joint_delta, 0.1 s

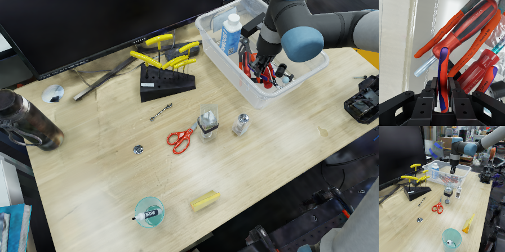R joints -214 -67 105 -128 -90 -36, 555 -210 80, 1 -1 -100, 4 -100 1, 12. Camera 292 305 715, 35 -29 -89, -64 -77 -1

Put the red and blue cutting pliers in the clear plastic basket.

R497507505494504497516
